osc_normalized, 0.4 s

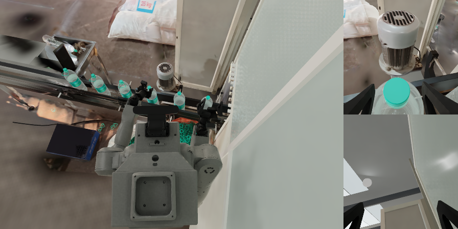R 291 -278 705, 30 -17 94, -6 -99 -16, 89. L 662 105 330, 82 -43 -37, -45 -89 4, 57. Camera -189 -46 1488, 47 -2 -89, -2 -100 1

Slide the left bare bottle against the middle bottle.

[0.000, 0.000, 0.000, 0.000, 0.000, 0.000, -0.97, 0.007, -0.013, 0.008, 0.011, -0.009, 0.008, 1.00]
